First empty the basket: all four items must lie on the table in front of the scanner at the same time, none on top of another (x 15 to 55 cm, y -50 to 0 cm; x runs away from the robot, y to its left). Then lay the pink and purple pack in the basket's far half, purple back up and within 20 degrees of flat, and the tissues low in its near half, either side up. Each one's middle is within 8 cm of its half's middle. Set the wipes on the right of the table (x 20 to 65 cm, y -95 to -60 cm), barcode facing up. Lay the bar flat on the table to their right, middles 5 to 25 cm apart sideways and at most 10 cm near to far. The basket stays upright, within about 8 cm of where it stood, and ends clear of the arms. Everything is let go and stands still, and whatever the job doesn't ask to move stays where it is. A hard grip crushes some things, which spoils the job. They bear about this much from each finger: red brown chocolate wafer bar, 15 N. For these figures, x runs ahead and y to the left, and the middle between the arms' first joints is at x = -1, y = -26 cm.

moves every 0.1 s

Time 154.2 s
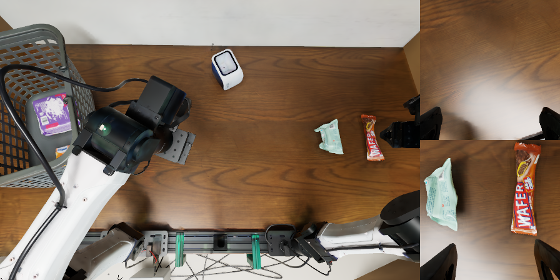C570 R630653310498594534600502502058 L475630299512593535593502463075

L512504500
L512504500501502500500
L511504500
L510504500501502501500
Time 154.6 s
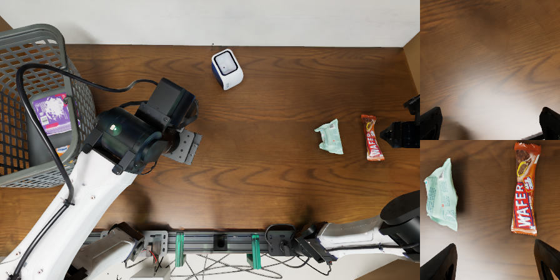C570 R630653310498594534600502502058 L479631299513593535592501461075

L510503499
L509503499501502501500
L508502500
L505501501
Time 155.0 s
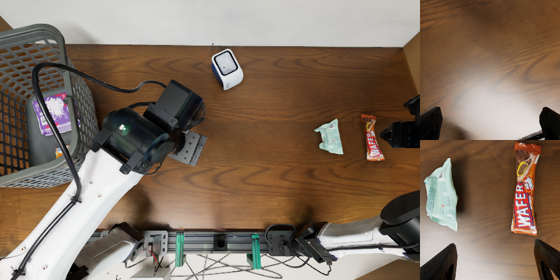C570 R630653310498594534600502502058 L482632298514593534592501460075

L503501501
L502500501
L502500501503501501500
L501500501503501501500
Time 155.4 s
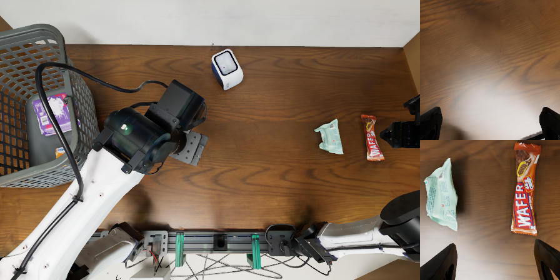C570 R630653310498594534600502502058 L482632298514593534592500460075

hold
hold
L500498500
L500498500
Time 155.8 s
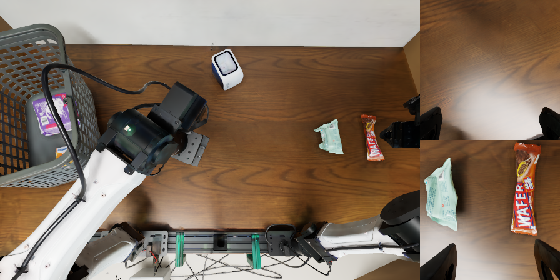C570 R630653310498594534600502502058 L482632298513593535591502459075

L499498499
L499498499
L500497499
hold
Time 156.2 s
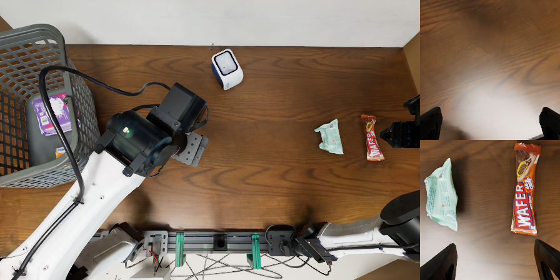C570 R630653310498594534600502502058 L482632298513592536591503459075

hold
hold
hold
hold
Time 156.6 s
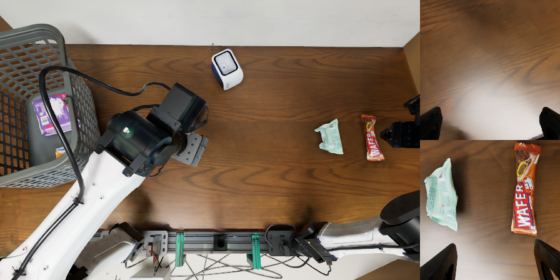C570 R630653310498594534600502502058 L482632298513592536591503459075

hold
hold
hold
hold
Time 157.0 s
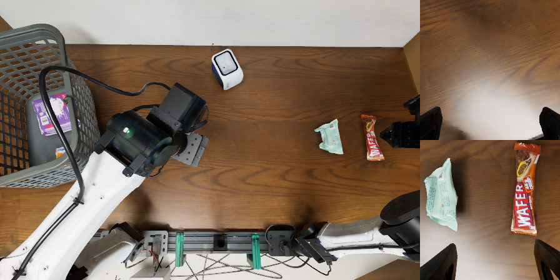C570 R630653310498594534600502502058 L482632298513592536591503459075

hold
hold
hold
hold
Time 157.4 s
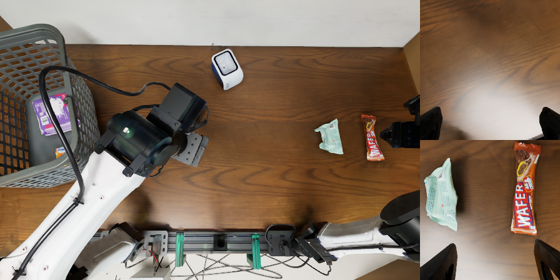C570 R630653310498594534600502502058 L482632298513592536591503459075

done
